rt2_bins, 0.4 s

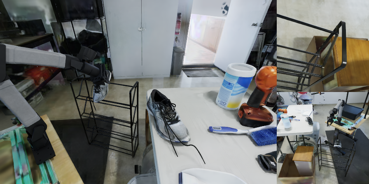R 402 53 67, 75 24 -62, 53 -78 34, 33. Camera 70 -602 448, 57 63 -53, 73 -68 -2

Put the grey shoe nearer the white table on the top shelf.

0 128 90 135 113 134 134 143
